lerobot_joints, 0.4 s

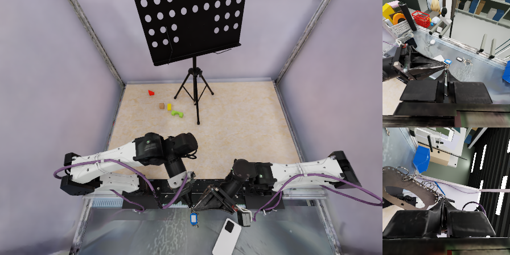R joints 90 51 32 14 -48 -110, -99 14 303, -75 67 -4, -21 -17 96, 3. L joints -75 70 75 -63 71 52, -84 45 308, -87 -40 -28, -44 89 8, 2. Camera -111 19 860, 48 3 -87, 0 -100 -4
{"right_j1.pos": 89.7, "right_j2.pos": 51.3, "right_j3.pos": 32.1, "right_j4.pos": 14.0, "right_j5.pos": -48.1, "right_j6.pos": -109.9, "right_grip.pos": 4, "left_j1.pos": -75.3, "left_j2.pos": 69.7, "left_j3.pos": 74.6, "left_j4.pos": -63.3, "left_j5.pos": 70.7, "left_j6.pos": 52.2, "left_grip.pos": 2}

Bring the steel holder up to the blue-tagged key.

{"right_j1.pos": 89.8, "right_j2.pos": 51.2, "right_j3.pos": 32.1, "right_j4.pos": 13.1, "right_j5.pos": -47.9, "right_j6.pos": -109.8, "right_grip.pos": 0, "left_j1.pos": -75.3, "left_j2.pos": 70.3, "left_j3.pos": 75.1, "left_j4.pos": -63.1, "left_j5.pos": 71.2, "left_j6.pos": 51.7, "left_grip.pos": 0}
